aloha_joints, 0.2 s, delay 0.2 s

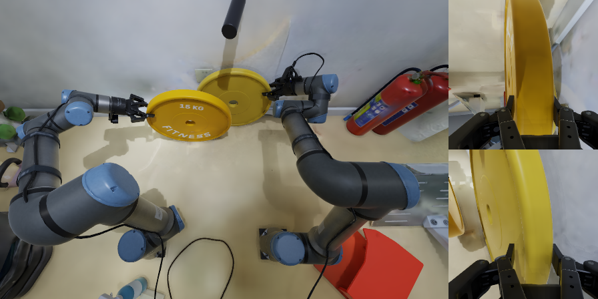R joints -90 -115 -91 -29 133 -55, 725 -266 295, 43 68 -60, 89 -44 14, 49. L joints -55 -100 -95 -100 39 -54, 583 299 308, 24 -79 -57, 97 22 9, 48. Camera 73 -65 1026, 40 1 -92, 1 -100 -1
[-0.959, -1.741, -1.663, -1.739, 0.683, -0.939, 0.55, -1.579, -2.003, -1.588, -0.510, 2.328, -0.963, 0.56]

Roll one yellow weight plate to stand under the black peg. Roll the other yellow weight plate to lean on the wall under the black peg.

[-0.959, -1.741, -1.663, -1.739, 0.683, -0.939, 0.09, -1.580, -2.015, -1.559, -0.545, 2.328, -0.964, 0.56]
